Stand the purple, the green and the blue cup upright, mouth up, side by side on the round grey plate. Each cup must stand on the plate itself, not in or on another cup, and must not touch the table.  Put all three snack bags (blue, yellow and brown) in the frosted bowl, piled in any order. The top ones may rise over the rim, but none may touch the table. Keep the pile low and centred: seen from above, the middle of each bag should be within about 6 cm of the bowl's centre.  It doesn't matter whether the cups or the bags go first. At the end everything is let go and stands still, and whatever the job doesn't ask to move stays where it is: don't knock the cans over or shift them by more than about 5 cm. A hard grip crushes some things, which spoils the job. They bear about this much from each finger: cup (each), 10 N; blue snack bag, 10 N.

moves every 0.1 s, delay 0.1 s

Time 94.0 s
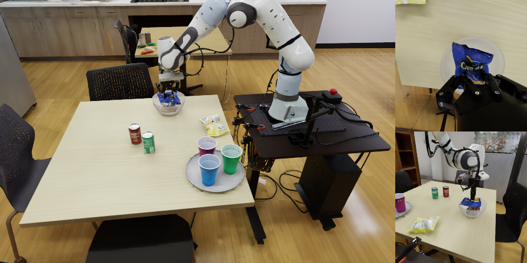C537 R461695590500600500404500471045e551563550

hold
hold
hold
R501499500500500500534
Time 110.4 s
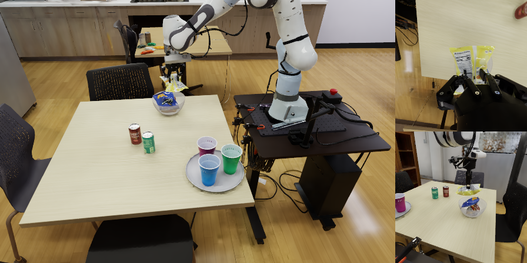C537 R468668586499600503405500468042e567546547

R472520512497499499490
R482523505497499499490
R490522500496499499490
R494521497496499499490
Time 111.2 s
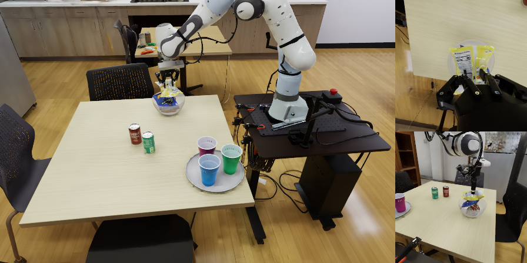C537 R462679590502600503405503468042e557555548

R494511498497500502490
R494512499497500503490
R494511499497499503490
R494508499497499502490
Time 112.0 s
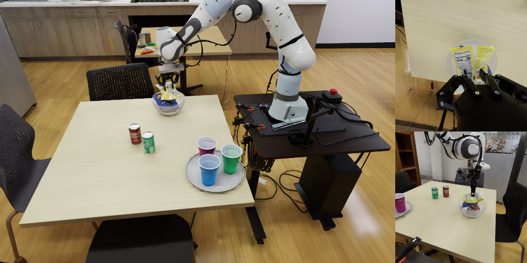C537 R462683590502600502405503468042e556557548

R496502499498499502490
R497501500
R498501500
hold
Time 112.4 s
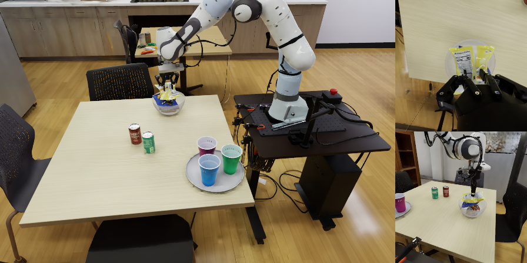C537 R461683589501600500405501467042e555557549

hold
hold
hold
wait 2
R501500501500501500537
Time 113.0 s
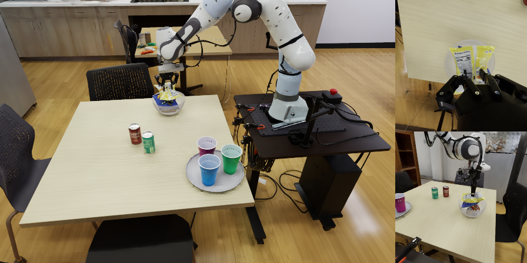C537 R461683589500600500406500467042e555557549

R501500501500501500537
R501500501500500500536
R501500501500500500527
R501500501500500500517
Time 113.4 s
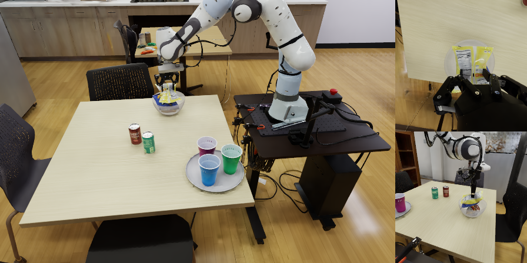C537 R461683589500600500406500467071e555557549

R501500501500500500507
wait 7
R500490500
R500481500
R500464499
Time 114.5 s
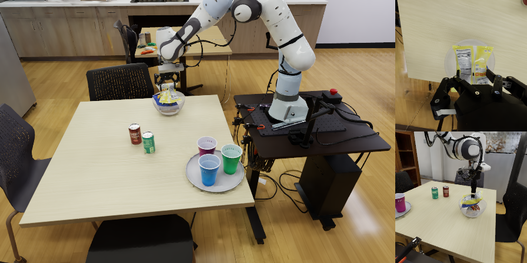C537 R460683590500600500405500467078e556557549

R502448498
R505440496
R508437496
R510445496500500497500
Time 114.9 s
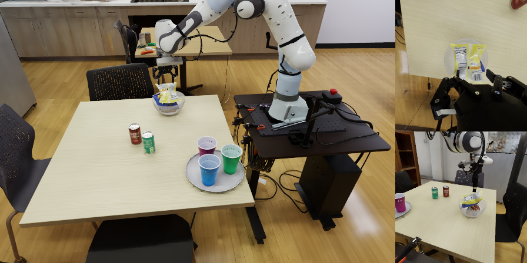C537 R458670590497600499406497467078e560553549

R511454497501501496500
R511470498501501496500
R510482498502502496500
R509491498502502496500
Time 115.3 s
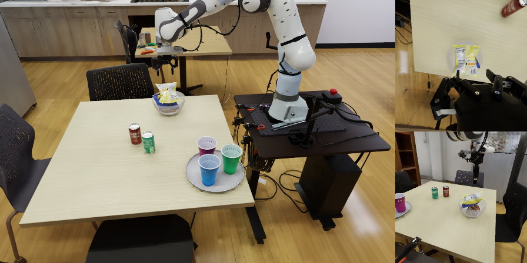C537 R458660590496600498406496466078e564549549

R509494499502502496500
R509495499502501496500
R509495499502501496500
R507494499501501496500
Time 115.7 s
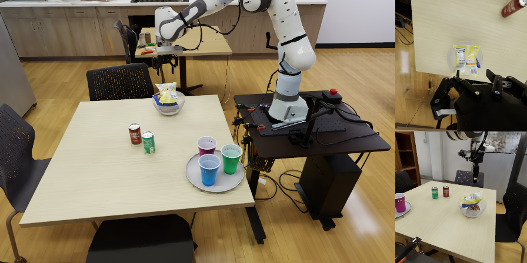C537 R460660590498600499406498467078e564548549

R505494498
R502495499
R501497500
hold
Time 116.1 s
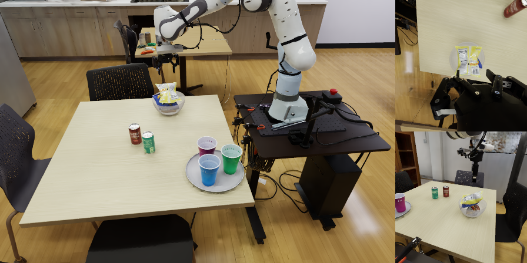C537 R461658589500600500405500468078e565548549

hold
hold
hold
hold
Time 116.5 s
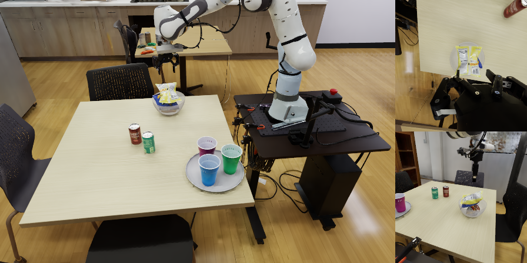C537 R461658589501600500405500468078e565548549

hold
hold
hold
hold
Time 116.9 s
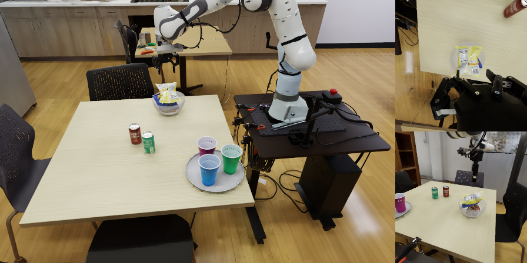C537 R461658589501600500405500468078e565548549

hold
hold
hold
hold
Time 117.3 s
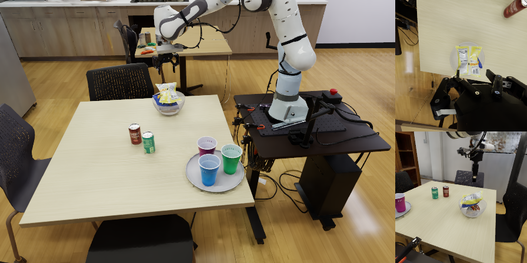C537 R461658589501600500405500468078e565548549

hold
hold
hold
hold
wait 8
done
